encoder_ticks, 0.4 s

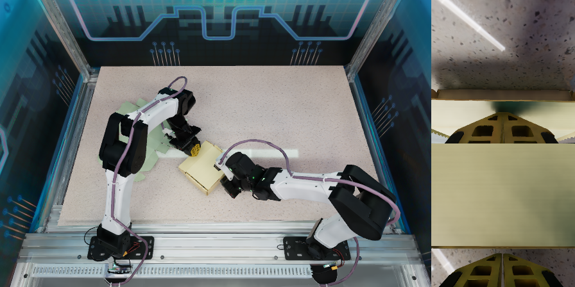R joints 53 86 37 -3 3 3, 218 -23 42, 40 46 -79, 76 -65 0, 0. L joints -23 125 97 -72 27 -69, 314 85 47, -33 -34 -88, 74 -67 -1, 0. Camera -167 7 946, 50 0 -86, 0 -100 0
2655,3028,2471,2012,2087,2088,0,1781,3470,3148,1234,2352,1257,0

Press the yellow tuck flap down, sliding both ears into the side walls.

2656,3025,2471,2005,2086,2088,0,1778,3466,3128,1261,2351,1250,0
